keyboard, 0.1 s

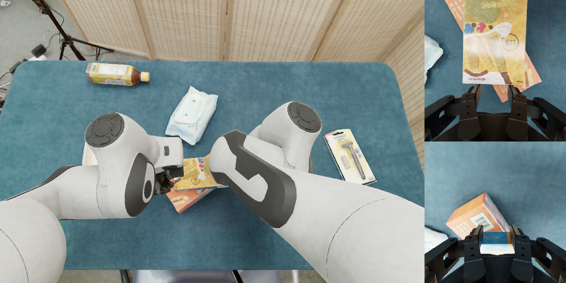R 67 739 209, -30 95 -3, 9 0 -100, 40. L -113 736 193, 19 98 2, 9 0 -100, 40. Camera 844, 1 93 37, 100 -1 0

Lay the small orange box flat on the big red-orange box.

L> x1
